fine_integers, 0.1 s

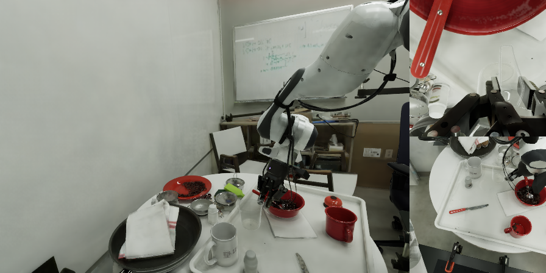R 596 -74 103, 24 44 -86, -85 53 3, 25. Camera 392 564 534, 56 -79 -25, -83 -56 -7
59620,-7356,10311,-12818,23373,3896,2549

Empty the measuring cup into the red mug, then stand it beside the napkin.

59963,-8485,7954,-13027,23293,3452,4
